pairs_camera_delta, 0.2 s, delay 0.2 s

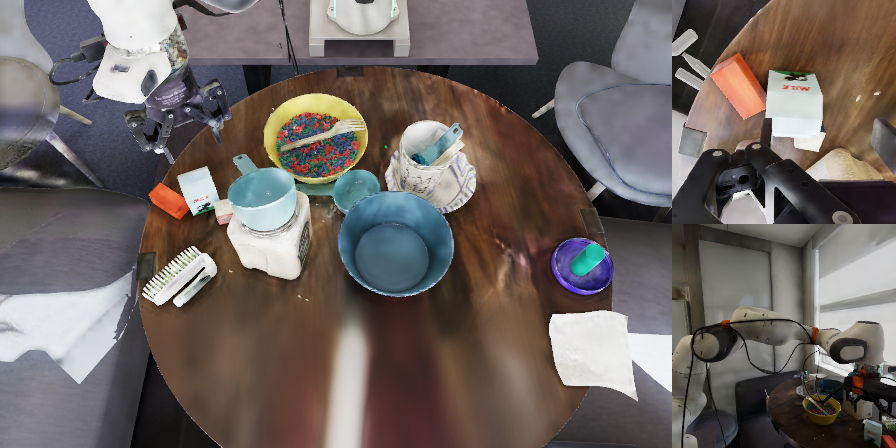R -221 -117 829, 7 57 82, 89 -40 20, 74. Camera 798, 0 -45 -89

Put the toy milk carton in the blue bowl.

position x=-10 y=+22 z=+13 rotation rx=-0.8 ry=+2.1 rz=+3.3 grip=+1
